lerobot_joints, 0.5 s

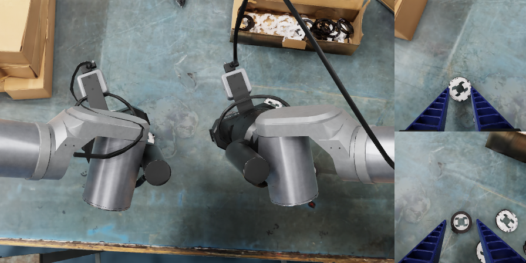R joints 60 -169 -68 -116 -64 42 -5, 437 -44 26, 51 22 -83, 40 -92 0, 53. L joints 62 160 66 -123 66 66 -33, 419 186 26, 50 22 -84, 41 -91 0, 37. Camera 152 19 862, 29 1 -96, 5 -100 1
{"right_j1.pos": 60.2, "right_j2.pos": -168.7, "right_j3.pos": -67.5, "right_j4.pos": -116.2, "right_j5.pos": -63.7, "right_j6.pos": 42.5, "right_j7.pos": -4.6, "right_grip.pos": 51, "left_j1.pos": 61.7, "left_j2.pos": 160.4, "left_j3.pos": 65.6, "left_j4.pos": -123.4, "left_j5.pos": 66.4, "left_j6.pos": 66.2, "left_j7.pos": -33.3, "left_grip.pos": 35}

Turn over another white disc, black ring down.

{"right_j1.pos": 65.1, "right_j2.pos": -168.9, "right_j3.pos": -70.4, "right_j4.pos": -115.8, "right_j5.pos": -61.4, "right_j6.pos": 44.9, "right_j7.pos": -5.3, "right_grip.pos": 13, "left_j1.pos": 63.5, "left_j2.pos": 162.3, "left_j3.pos": 64.9, "left_j4.pos": -122.7, "left_j5.pos": 64.2, "left_j6.pos": 66.1, "left_j7.pos": -35.2, "left_grip.pos": 52}
